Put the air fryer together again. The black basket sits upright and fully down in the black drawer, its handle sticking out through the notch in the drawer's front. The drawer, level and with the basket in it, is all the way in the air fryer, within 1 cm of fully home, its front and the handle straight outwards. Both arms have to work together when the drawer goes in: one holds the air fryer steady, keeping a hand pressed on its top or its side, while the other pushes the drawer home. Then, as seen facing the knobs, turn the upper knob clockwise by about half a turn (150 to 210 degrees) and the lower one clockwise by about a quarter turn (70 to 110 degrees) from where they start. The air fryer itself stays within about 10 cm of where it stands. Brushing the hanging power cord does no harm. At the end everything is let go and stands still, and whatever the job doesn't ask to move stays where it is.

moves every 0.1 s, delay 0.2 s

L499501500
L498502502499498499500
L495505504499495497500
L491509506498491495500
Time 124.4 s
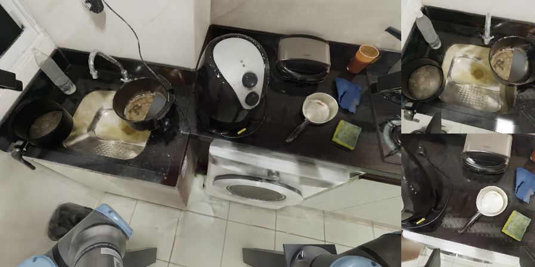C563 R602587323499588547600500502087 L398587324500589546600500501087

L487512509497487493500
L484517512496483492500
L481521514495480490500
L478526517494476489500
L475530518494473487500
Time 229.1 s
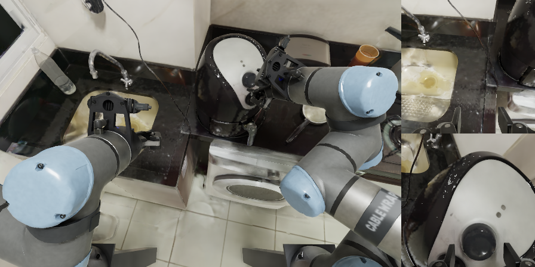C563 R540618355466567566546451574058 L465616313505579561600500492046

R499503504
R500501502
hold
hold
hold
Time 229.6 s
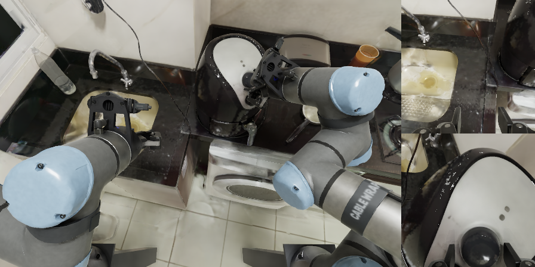C563 R539620357466567566546451574058 L465616313505579561600500492046

hold
R500499500500500500477
R500500500500500500477
R500500500500500500477
hold
R500500499500500500488
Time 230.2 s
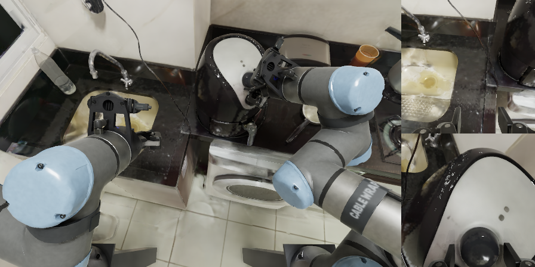C563 R539619357466567566546451574047 L465616313505579561600500492046

R500500499500500500491
R500500499500500500491
R500500499500500500491
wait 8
R500500500496507507490
R500500500493515515490
R500500500485530529490
R499500500479542541490
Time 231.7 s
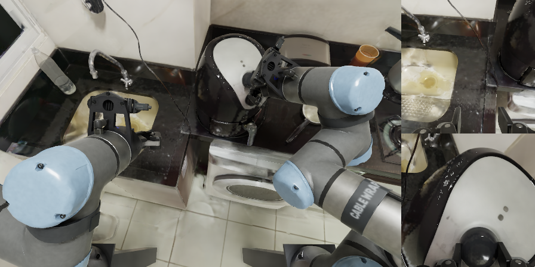C563 R539619357467567566549453573044 L465616313505579561600500492046

R500500500474552551490
R500500500471558557490
R500500499470561560490
R500500500469562561490
R500500500469564562490
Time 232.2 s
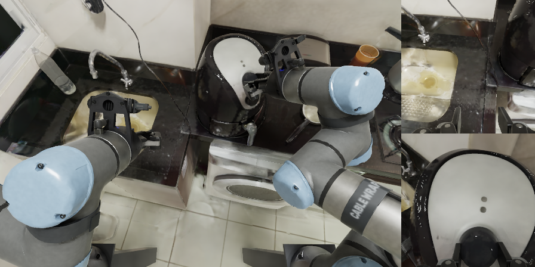C563 R539619357467567566590501544044 L465616313505579561600500492046

R500500500468565564490
R500500500467567565490
R500500500466568567490
R500500500466570568490
R500500500465571570490
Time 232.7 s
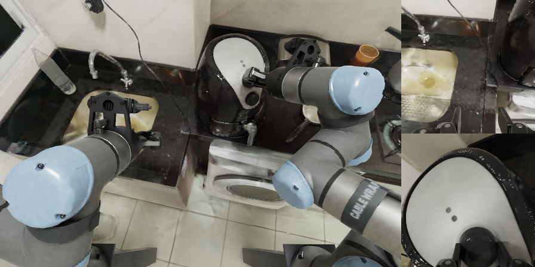C563 R539619357466567566579558480044 L465616313505579561600500492046

R500500500464573571490
R500500500463574572490
R500500500466568566490
R500500500469562560490
R500501500476548547490
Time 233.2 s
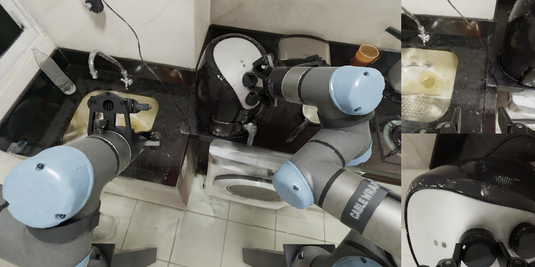C563 R539619357466567566509572431044 L465616313505579561600500492046

R500501500483534533490
R500501500490521521490
R500501500495511511490
R500501500498506505490
R500501500499503502490
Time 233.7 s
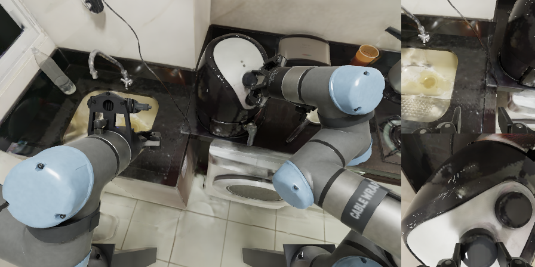C563 R539619357466567566456550426044 L465616313505579561600500492046

hold
hold
hold
R500501500500500500514
R500501499500500500514
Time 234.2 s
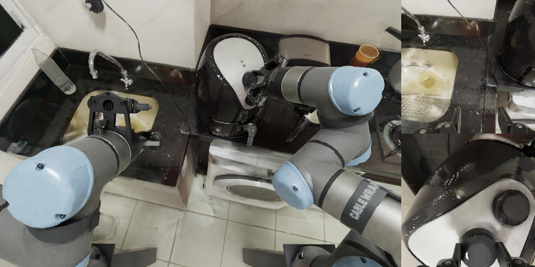C563 R539619357466567566453549427044 L465616313505579561600500492046

R500501499500500500514
R500501500500500500514
R500501500500500500510
hold
hold
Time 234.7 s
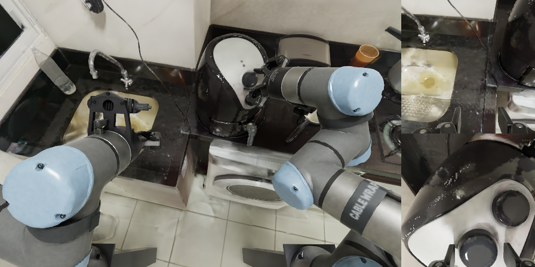C563 R539619357466567566453549426058 L465616313505579561600500492046

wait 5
R503498495
R505495490501500501500
R506495489
R507499487504500502500
R507505486506499502500
R507509486508499503500
R507512485509499503500
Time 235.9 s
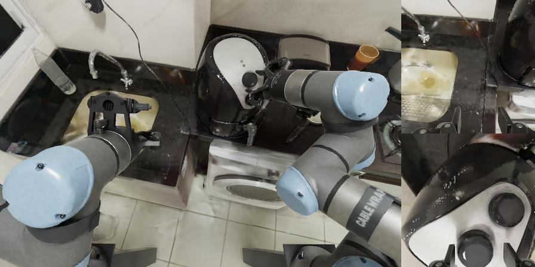C563 R541619354466566567452549427058 L465616313505579561600500492046

R507514485509499503500
R506511488508499503500
R506512489507499503500
R505512491507499502500
R504513492506500502500
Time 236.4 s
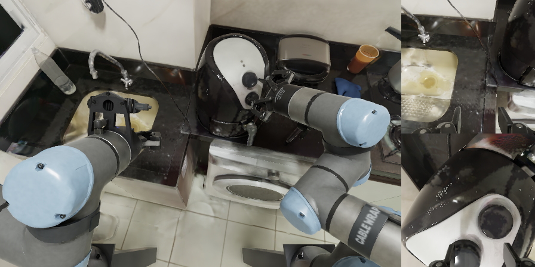C563 R542623350463559572451554431058 L465616313505579561600500492046

R504514493506500502500
R503513494506500502500
R503512494506500502500
R503511495505499502500
R503510495505499502500
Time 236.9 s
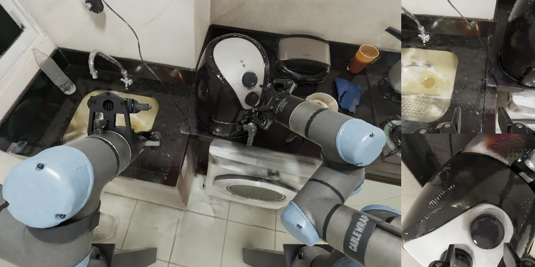C563 R544627348462553576450557435058 L465616313505579561600500492046

R502508496504499501500
R501507498503500501500
R500506500
R499506502
R498505503
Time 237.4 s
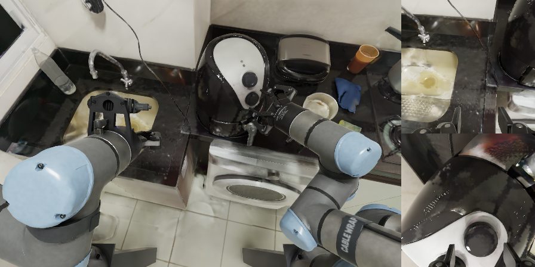C563 R544630347460549578450559437058 L465616313505579561600500492046

R498504503
R498504503501500500500
R499503503
R499503503
R499503503
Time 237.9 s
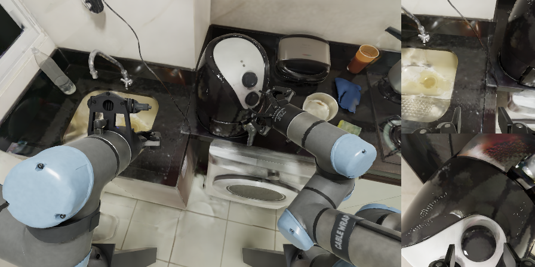C563 R544631348460549578450560437058 L465616313505579561600500492046

R499503503
R499502503
R499502503
R499501504
R499501504
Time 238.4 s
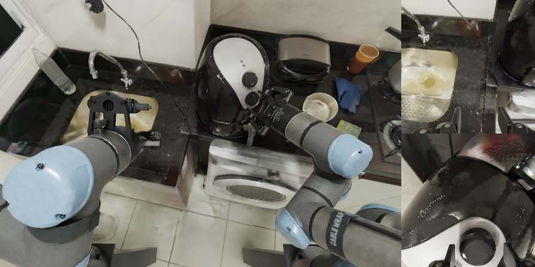C563 R543632348461548578450560438058 L465616313505579561600500492046

R499501504
R498501504
R499500503
R499500503501500501477
R499499502501500501477
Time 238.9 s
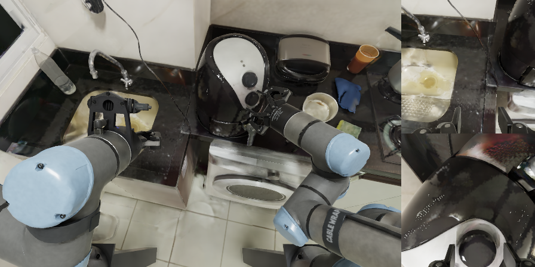C563 R543633349461548578450560438058 L465616313505579561600500492046

R500499502501500501477
hold
R500499501500500500488
R499500500500499500491
R500500500500500500491
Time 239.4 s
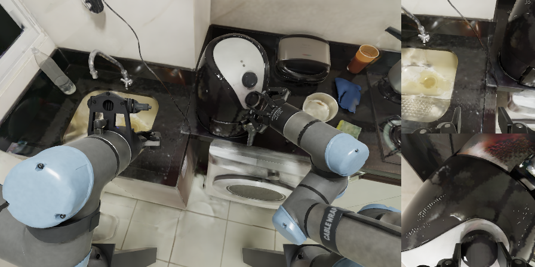C563 R543633350460547579449560438044 L465616313505579561600500492046

R500500500500500500491
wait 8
R500500499498501502490
R500500499497502504490
R500500499494506511490
R500500499491510517490
R500500499483520533490
R500500499476529548490
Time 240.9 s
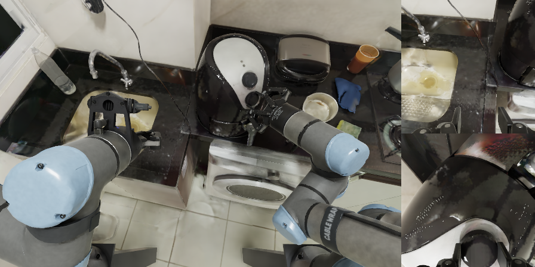C563 R543633350460547578444555438044 L465616313505579561600500492046

R500500499470536560490
R500500500466541567490
R500500500464543571490
R500499500463544574490
R500499500466540567490
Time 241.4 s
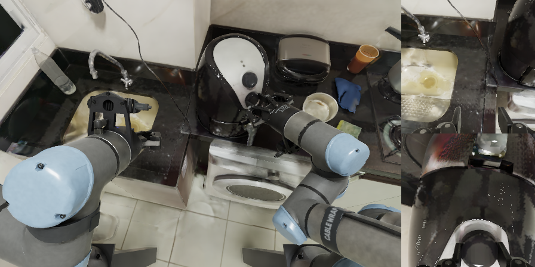C563 R543633350460547578411499455044 L465616313505579561600500492046

R500499500470536559490
R500499500478526543490
R501499500486517528490
R501500500492509515490
R501500500496505507490
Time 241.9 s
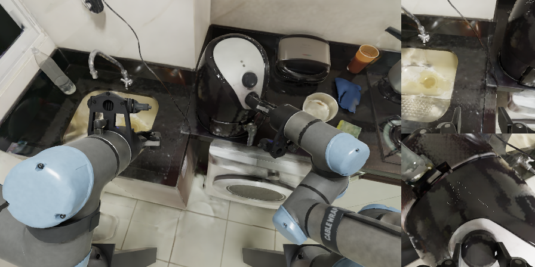C563 R543633350460547578421439497044 L465616313505579561600500492046

R501500500498502503490
hold
R501500500500500501518
R501500500500500500518
R501500500500500500518
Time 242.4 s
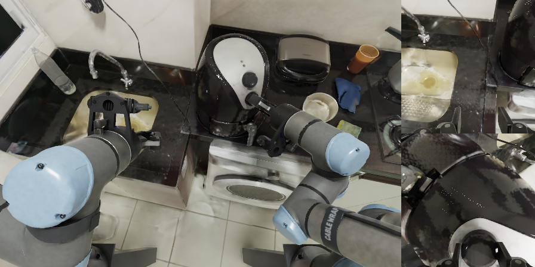C563 R543633350460548578425434502044 L465616313505579561600500492046

R500500500500500500518
R500499500500500500513
hold
hold
hold
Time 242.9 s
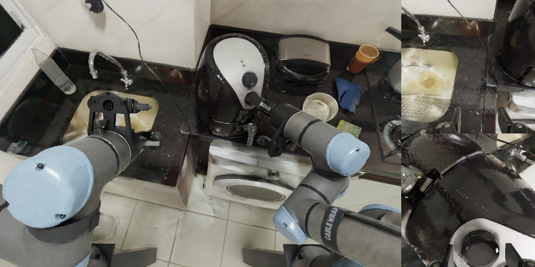C563 R543633350460548578425434502062 L465616313505579561600500492046

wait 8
R501498498
R502489493
R505479485
R509468476
R513462467
R518459462
R521462460
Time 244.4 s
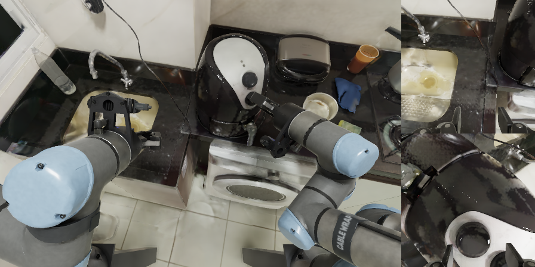C563 R544627346460547578425434502062 L465616313505579561600500492046

R521469463
R518478471
R513487480
R508493488
R504497494
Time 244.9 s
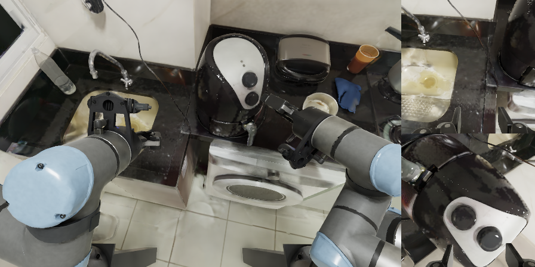C563 R550616335460547578425434502062 L465616313505579561600500492046

R502500497
hold
hold
hold
hold
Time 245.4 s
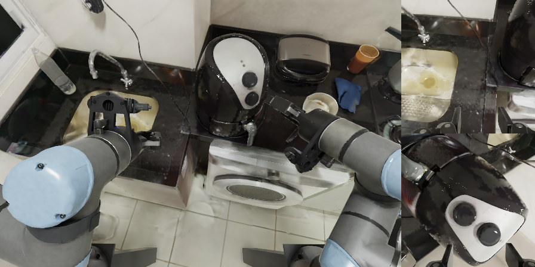C563 R551616334460547578425434502062 L465616313505579561600500492046

hold
hold
hold
hold
hold
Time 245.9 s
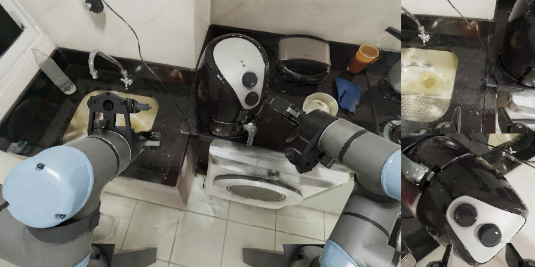C563 R551616334460548578425434502062 L465616313505579561600500492046

hold
hold
hold
hold
hold
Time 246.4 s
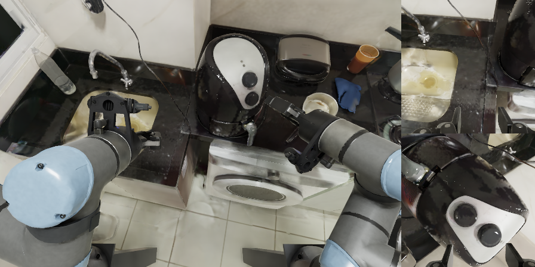C563 R551616334460548578425434502062 L465616313505579561600500492046

done
